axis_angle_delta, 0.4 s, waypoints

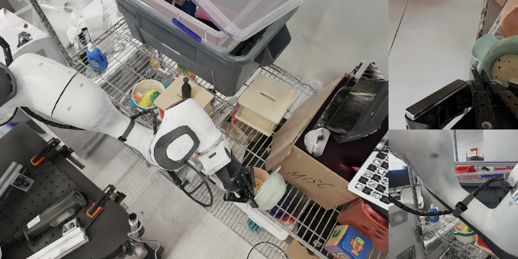R 592 -470 128, -7 -83 -55, 97 7 -23, 5. Camera 365 -455 891, 34 30 -89, 64 -77 -1

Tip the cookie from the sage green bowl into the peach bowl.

position: 1.6 1.6 0.3; rotation: -0.99 0.00 0.13 23.9; gripper: 0.0
